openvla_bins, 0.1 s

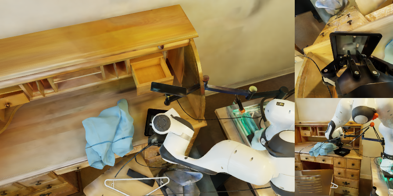R 80 151 1249, 7 15 99, -99 -8 8, 24. Camera 1411, 0 -53 -85

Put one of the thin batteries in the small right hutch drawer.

128 128 128 128 128 127 68
